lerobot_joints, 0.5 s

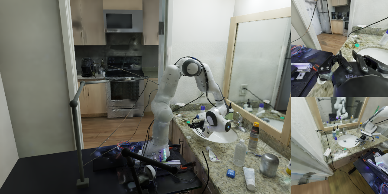R joints -4 15 -6 -145 60 99 18, 326 160 63, -27 90 -33, 96 27 -3, 47. Camera -408 -1120 744, 25 92 -30, 97 -26 0
{"j1.pos": -4.1, "j2.pos": 15.3, "j3.pos": -5.7, "j4.pos": -145.0, "j5.pos": 60.0, "j6.pos": 99.1, "j7.pos": 17.6, "grip.pos": 54}

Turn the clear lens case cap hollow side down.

{"j1.pos": -10.7, "j2.pos": 6.9, "j3.pos": -13.5, "j4.pos": -152.8, "j5.pos": 49.3, "j6.pos": 98.7, "j7.pos": 14.9, "grip.pos": 54}
